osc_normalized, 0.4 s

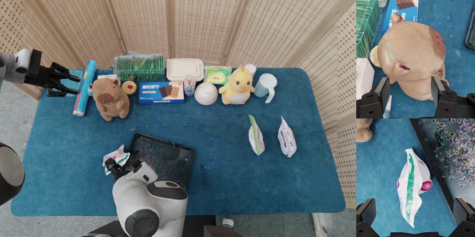R 305 184 147, 41 43 -80, -54 -59 -60, 85. L 613 394 204, 11 -70 -71, -99 -16 0, 45. Camera 242 -30 869, 35 2 -94, 4 -100 0

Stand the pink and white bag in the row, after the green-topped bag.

[0.113, 0.128, -0.236, -0.001, -0.003, -0.003, -0.99, 0.000, 0.000, 0.000, 0.000, 0.000, 0.000, -0.06]
